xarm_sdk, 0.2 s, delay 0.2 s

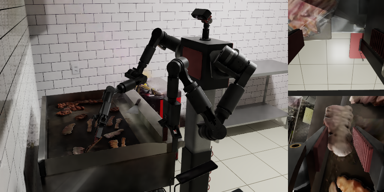R 642 151 67, 41 80 -43, 22 -55 -81, 35. L 376 464 135, 2 -1 -100, 1 -100 1, 86. Camera 845 1408 756, -32 -88 -34, -94 35 0
right.set_servo_cartesian([642.2, 150.7, 66.9, -118.2, -23.6, -14.6])
right.set_gripper_position(347)
left.set_servo_cartesian([376.1, 463.9, 135.4, 179.6, -1.0, 0.4])
left.set_gripper_position(850)

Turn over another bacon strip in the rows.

right.set_servo_cartesian([643.4, 156.9, 95.3, -114.9, 20.7, -35.0])
right.set_gripper_position(320)
left.set_servo_cartesian([374.5, 462.7, 133.6, 179.4, -1.1, 0.5])
